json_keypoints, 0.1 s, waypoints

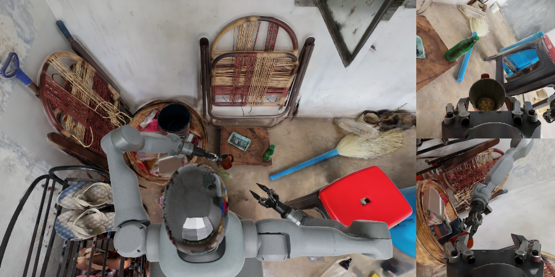R 267 -236 408, 60 79 13, 17 -28 94, 77. L 446 -90 331, -9 -88 -47, -54 -36 76, 62. Camera -83 -30 1608, 46 1 -89, 1 -100 -1
{"right": {"points": [194.8, -330.6, 393.2, 258.5, -222.2, 362.3, 275.3, -249.6, 454.3]}, "left": {"points": [456.8, 14.8, 388.3, 423.4, -104.9, 362.7, 467.7, -75.7, 300.1]}}

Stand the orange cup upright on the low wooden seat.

{"right": {"points": [192.2, -334.0, 392.0, 255.7, -225.5, 360.4, 272.8, -252.6, 452.5]}, "left": {"points": [473.2, -4.8, 362.4, 462.1, -107.6, 298.1, 491.1, -88.0, 275.3]}}
